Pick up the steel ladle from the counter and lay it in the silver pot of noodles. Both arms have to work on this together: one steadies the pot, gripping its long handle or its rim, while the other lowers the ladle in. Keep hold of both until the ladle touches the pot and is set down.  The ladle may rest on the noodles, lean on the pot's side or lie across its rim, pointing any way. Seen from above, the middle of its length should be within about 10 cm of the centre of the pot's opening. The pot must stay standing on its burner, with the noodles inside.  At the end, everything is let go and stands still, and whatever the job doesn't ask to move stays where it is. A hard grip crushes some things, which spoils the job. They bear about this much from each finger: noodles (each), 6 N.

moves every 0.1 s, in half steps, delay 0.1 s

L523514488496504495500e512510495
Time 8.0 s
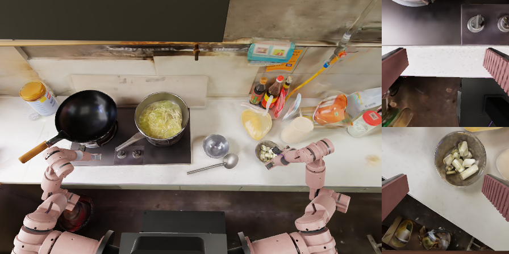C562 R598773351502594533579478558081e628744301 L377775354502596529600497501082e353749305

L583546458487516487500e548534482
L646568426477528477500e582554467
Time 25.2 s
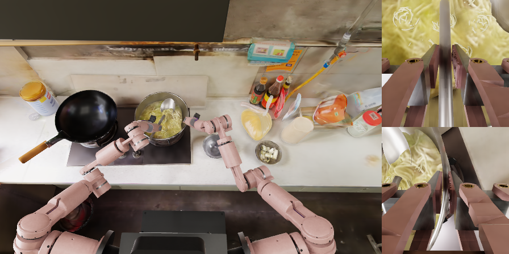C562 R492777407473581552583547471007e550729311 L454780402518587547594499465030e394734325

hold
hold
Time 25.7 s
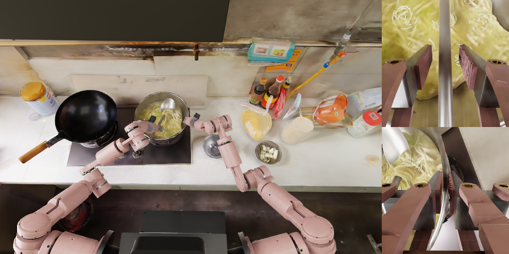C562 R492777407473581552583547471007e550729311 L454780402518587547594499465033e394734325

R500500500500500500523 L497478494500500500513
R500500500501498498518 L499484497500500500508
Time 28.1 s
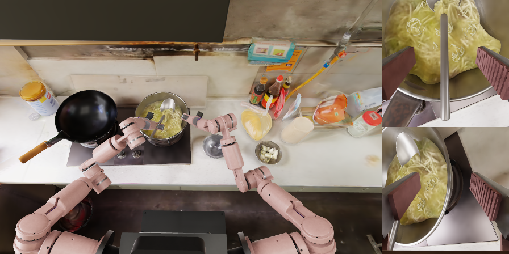C562 R495766402473580553583547470059e551730311 L453766398518586547594499465069e395729327

done
